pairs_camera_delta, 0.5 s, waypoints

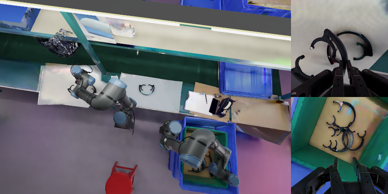R 615 668 1228, 0 28 96, 94 -32 9, 34. L -627 -111 1368, -22 34 91, 97 12 19, 11. Camera 1429, 0 -27 -96

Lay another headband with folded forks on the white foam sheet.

R: position x=+0 y=+0 z=+0 rotation rx=-0.1 ry=+0.0 rz=-0.1 grip=-1 | L: position x=-124 y=-9 z=+54 rotation rx=-0.5 ry=-1.8 rz=+0.5 grip=-11
